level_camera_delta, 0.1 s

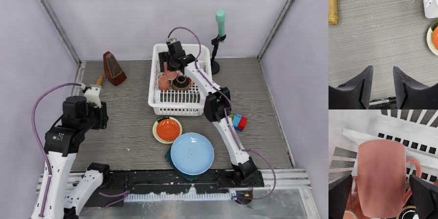R 11 849 765, -27 66 70, 96 12 26, 88. L -260 691 370, 12 64 76, 99 0 -15, 33. Camera 958, -2 87 50, 100 2 0

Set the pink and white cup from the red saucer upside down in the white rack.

R497516496499500500500 L500500500500500500499
